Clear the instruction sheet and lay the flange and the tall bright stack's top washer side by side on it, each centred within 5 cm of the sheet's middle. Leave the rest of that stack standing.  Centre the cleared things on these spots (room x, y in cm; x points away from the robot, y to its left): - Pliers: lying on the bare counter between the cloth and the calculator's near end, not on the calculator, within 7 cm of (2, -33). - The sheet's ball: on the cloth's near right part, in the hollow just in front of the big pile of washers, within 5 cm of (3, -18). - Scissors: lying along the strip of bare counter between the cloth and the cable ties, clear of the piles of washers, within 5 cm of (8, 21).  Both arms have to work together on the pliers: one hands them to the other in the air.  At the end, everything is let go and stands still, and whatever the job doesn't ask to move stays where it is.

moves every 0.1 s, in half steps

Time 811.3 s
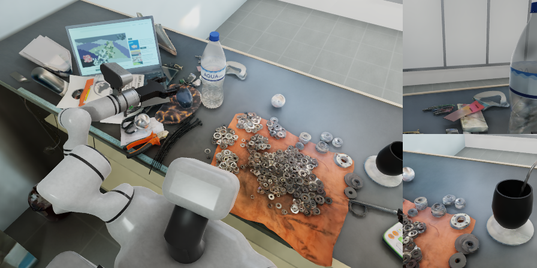C553 R626651304508559581599503488062e586639218 L475647417566526570573501432062e418663322

L496502493494500506494
L493506485488502512494
L487508475484504524500
L482508467479506531500
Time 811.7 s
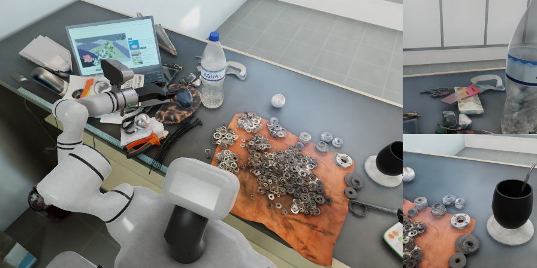C553 R626651304508559581599503488062e586639218 L473650413564541566572500431057e412658328

L478506464479506534500
L478506464479506534500
L478508464479506534500
L479508466479508534500
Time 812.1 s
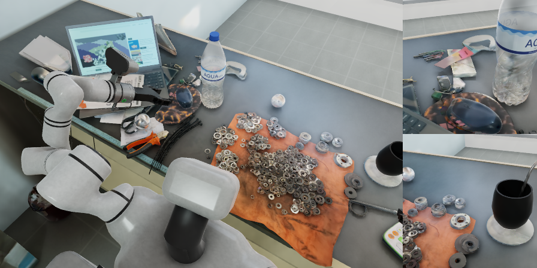C553 R626651304508559581599503488062e586639218 L469652405554564554569503427057e402642340

L477508467478506533500
L477506467478506533500
L478506464476506534500
L479504466477504531500
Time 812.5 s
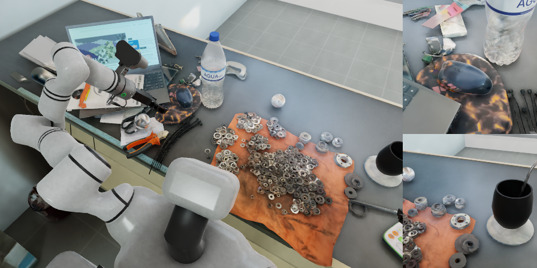C553 R626651304508559581599503488062e586639218 L465655397539583538565504424057e401625351

L477502467477504531500e504404533
L479502466477506531500e504402526
L477500470479504531500
L479500470478504530500
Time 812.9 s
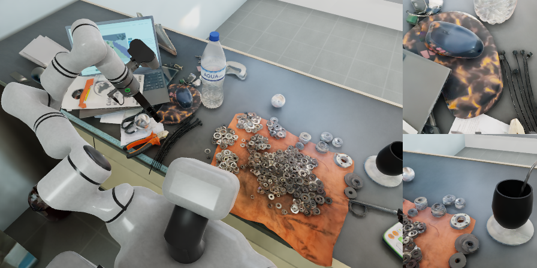C553 R626651304508559581599503488062e586639218 L460658389520596521561504421057e404609357

L482502467476504529500e535430526
L483502466476504529500e537432522
L484498470478504530500
L487498471481504526500
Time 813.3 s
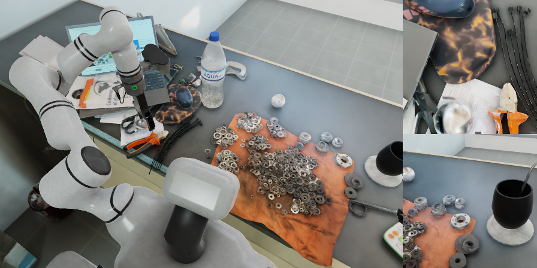C553 R626651304508559581599503488062e586639218 L456659382499600503558503419057e412598362

L497500480486504516500e528470511
L497502483488504512500e522470505
L494498487490502514500
L492500484490502514500
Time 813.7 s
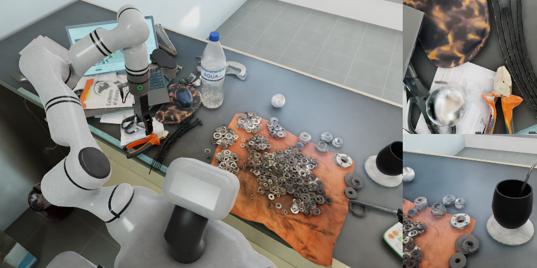C553 R626651304508559581599503488062e586639218 L454660378488599494557502418057e418594365

L498502485490502511500e521480504
L497502488493502507500e512472497
L500498493494502506500
L495500491494502509500
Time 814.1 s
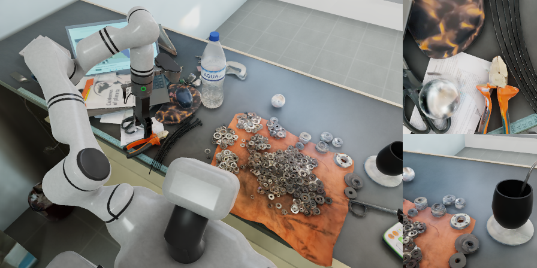C553 R626651304508559581599503488062e586639218 L453661375482598489556501417057e421591365

L495502489492502510500
L499500494494500506500e512482500
Le504480495
L504496502
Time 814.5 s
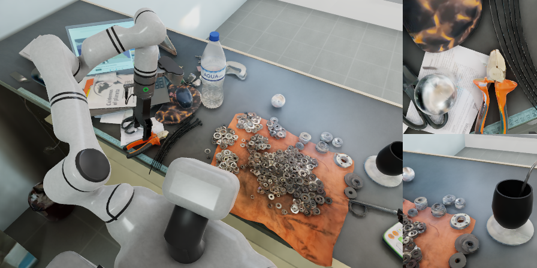C553 R626651304508559581599503488062e586639218 L452661374478596485555500417057e424590366

hold
hold
hold
hold
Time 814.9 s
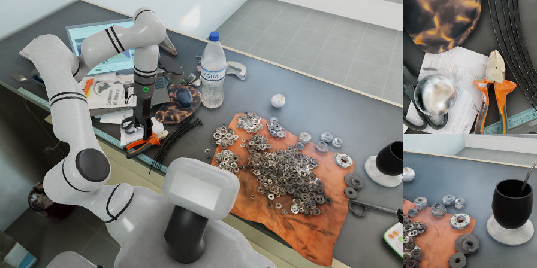C553 R626651304508559581599503488062e586639218 L452661374478597486555500417057e424590366

L507528507
L514556515500502500500
L515558512
L509556504e502514503
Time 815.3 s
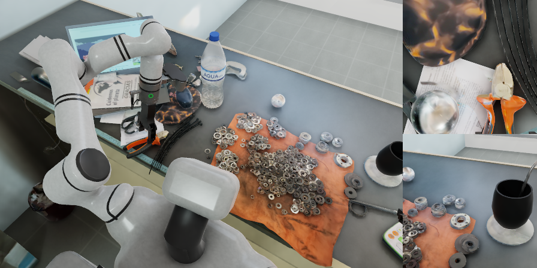C553 R626651304508559581599503488062e586639218 L454670376478597486555500416057e425594367

L503558501e497514502
L502546499
L501534497
L501518497500502500460
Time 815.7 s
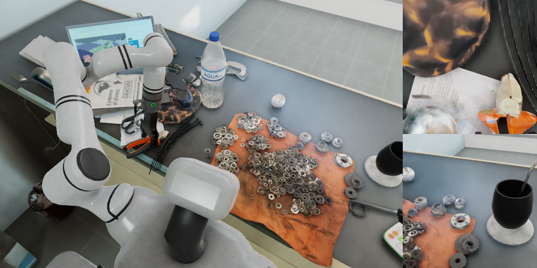C553 R626651304508559581599503488062e586639218 L454678376478597486555500416051e425596368

L501508497500502500460
L500502500500500500460
L502502499500500500462
L502502499500500500462
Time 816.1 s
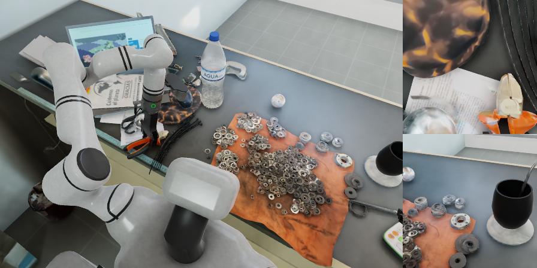C553 R626651304508559581599503488062e586639218 L454678376478597486554500416039e425596368

L502502499499500498462
L504480495
L505458490
L507422489
L505400490
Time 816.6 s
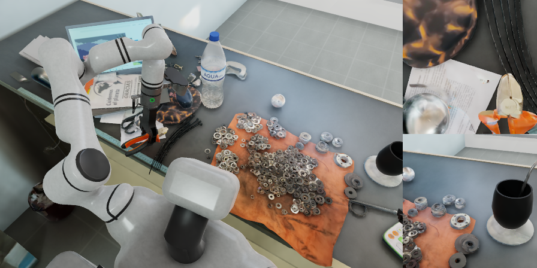C553 R626651304508559581599503488062e586639218 L455668374478596485554499416039e425593367

L505432497
L501474502
hold
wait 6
R485500507497496499500 L517500497500492500490
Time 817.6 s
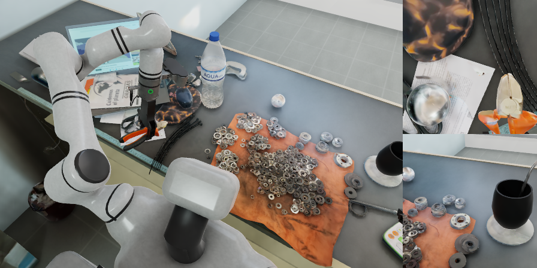C553 R626651304508559581599503488062e586639218 L456662374479597486554500416039e426589366

R469500514494492499500 L532500492500484500490
R447498525491486496500 L553502484500476500490
R436498530488482496500 L566502481500470500490
R453498522491486496500 L553502486499480498490e535486504
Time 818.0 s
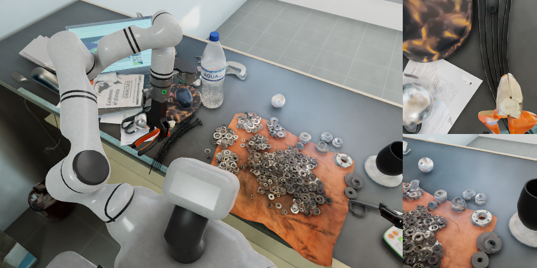C553 R615651309502563577600501497062e588637219 L465662371481597482570500428039e433589368

R453498522491488496500 L554502485499480498490e535484500
R441498527488484496500 L563498484500470500490
R453496522491486494500 L555498487499480498490
R454496524492486495500 L553500486499480498490
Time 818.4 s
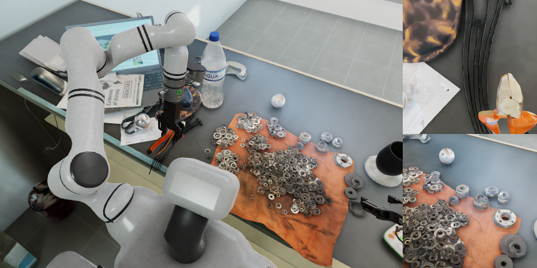C553 R606651314497568573600499505062e592634222 L475662368485597479582500442039e440587368

R442500529489484497500 L561502484500470500490
R453498522491486496500 L552502485499480498490
R453496522491486494500 L553502484499480498490
R441498527490484495500 L562502483500470500490
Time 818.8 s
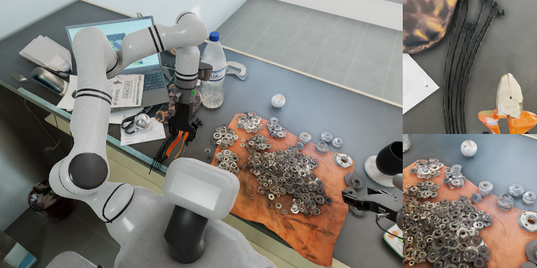C553 R595651319491574567599498515062e597629227 L486662366489597477592501460039e446588369

R453496522492486495500 L553502484499480498490
R455494523492486495500 L552502485499480498490
R444496527490484495500 L559502482500470500490e535494495
R454494524492486495500 L552500485499478498490e529492494
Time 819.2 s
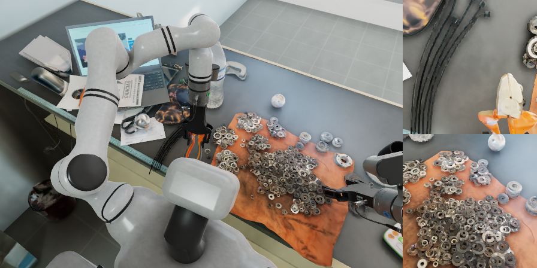C553 R585651323487578561597498524062e602623235 L497662362494597475598500478039e452587368

R454494524492486495500 L553498484499480498490
R442496529490484495500 L561500484500470500490
R452492525494486494500 L553502484501480497490
R453492527495486496500 L552502485500480500490
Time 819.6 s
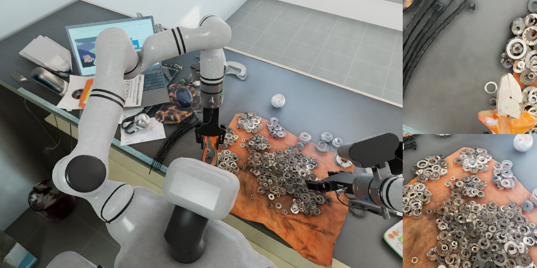C553 R575651328483582554594497533062e606616245 L507662360499597474600500496039e458587367

R442496529491484496500 L559502482500470500490
R453492527493486497500 L553502484499478498490
R453490527492486495500 L552502485499480498490
R442496529491486496500 L562502483500470500490
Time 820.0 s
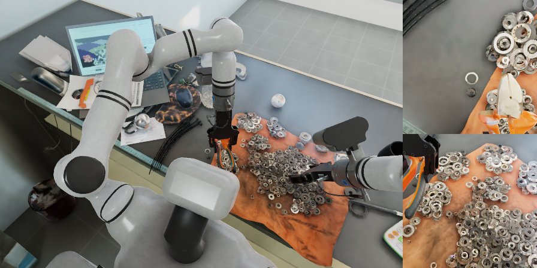C553 R564651333480586546591499542062e607609258 L517662357504597475599501516039e464587365

R452490525495486496500 L552500482501480497490
R450492526493486497500 L552500482499480498490
R441498530489484497500 L561502484500470500490
R449494524493486497500 L553502484500478500490
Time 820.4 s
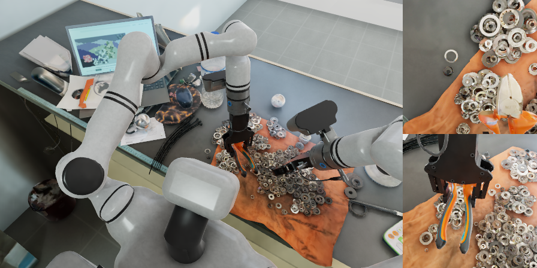C553 R554650338478589539586499551062e604604273 L528662355509597476594500534039e470587362

R460504522496490498500 L554502481500480500490
R466516521494492499500 L558502483500472500490
R471514518496494500500 L551502483501480497490e529510487
R481522514 L535502488499486498490e523512491
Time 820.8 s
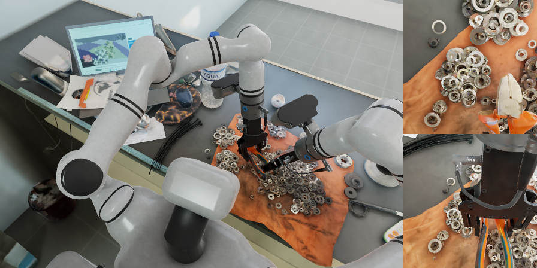C553 R548653341477591535584500554062e601604280 L538662352513597478587500549039e476587359

R488530515 L527502490500488500490
R490530511 L524502493500490500490
R493520507 L519502493
R493516504 L510502496
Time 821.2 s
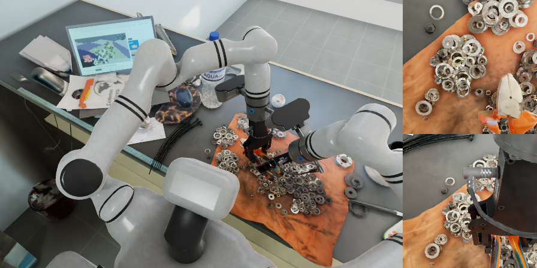C553 R547657343477591535584500555062e600607282 L541662351514597478584500554039e479588358

R494516506 L503502498
R494516506
R494514506
R496512505
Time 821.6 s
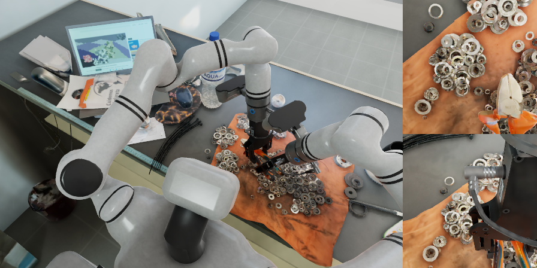C553 R546660344477591535584500555062e600609283 L542662351514597478584500554039e479588358

R497508502
R497508502
R495510503
R497508502500500500460
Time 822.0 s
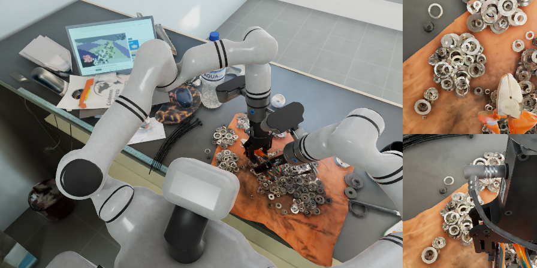C553 R546662345477591535584500555062e600610283 L542662350514597478584500554039e479588358

R498504501500500500460
R498502501500500500460
R496500498500498500460
R496500498500498500460
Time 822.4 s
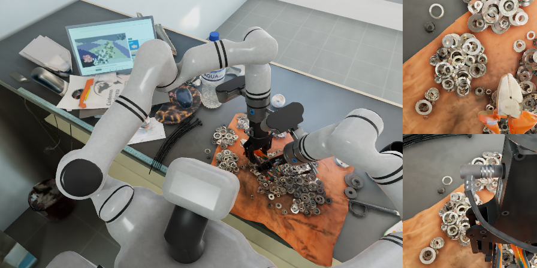C553 R546662345477591536584500554045e600610283 L542662350514597478584500554039e479588358

R496500498500500500460
R496500498
hold
hold
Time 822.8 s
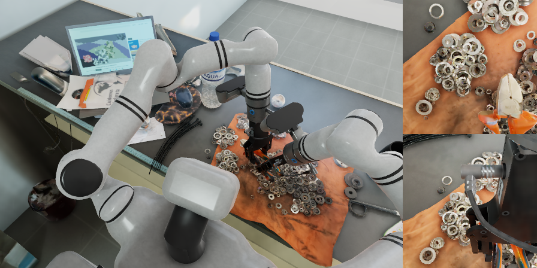C553 R546662345478591536584499554045e600610283 L542662350514597478584500554039e479588358

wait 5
L501498502500498500524
L501498502500498500524
L501500502500500500521
R503498505 L497500499501500502505
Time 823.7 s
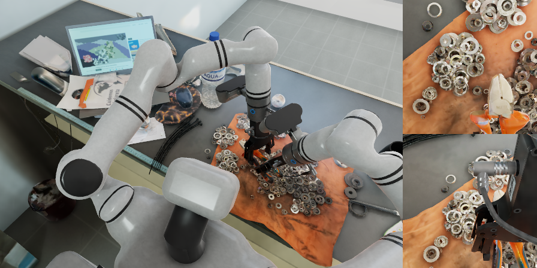C553 R545662344477591535584500555045e600610283 L542662351515596478584500555061e479588358

R503498505
R502500503
hold
L497492502503502501500
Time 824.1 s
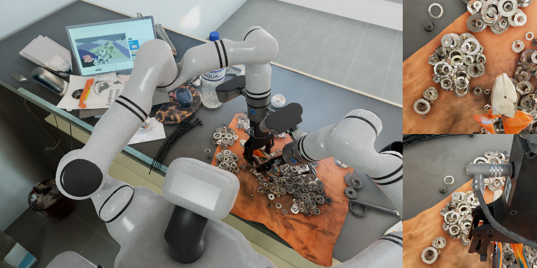C553 R545662345477591535584500555045e599610283 L542662351514597479584500555061e479587357

L498482504504502502500
L495466508508502505500
L495456510510502505500
R515502486 L481462514513502506500
